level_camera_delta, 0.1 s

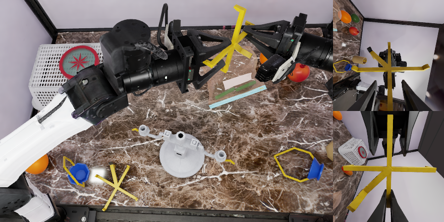R 138 423 360, -91 -1 42, 9 -98 18, 8. L 75 407 299, 93 15 33, 9 -98 18, 50. Camera 850, -7 91 41, 100 7 0

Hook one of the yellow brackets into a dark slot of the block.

R500500500500500500492 L500499500500500500496
